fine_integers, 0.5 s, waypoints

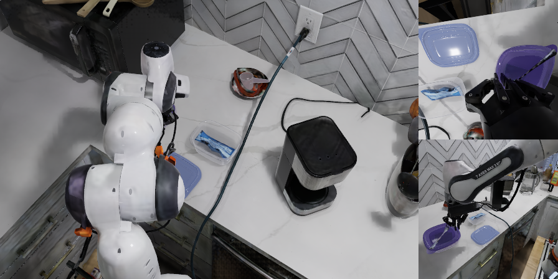R 527 258 63, 1 6 -100, 29 95 6, 16. Camera -156 -248 1237, 49 24 -84, 44 -90 0
52748,25812,6289,4660,31049,995,1572

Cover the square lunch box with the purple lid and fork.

52363,25524,8151,4622,31112,888,2821
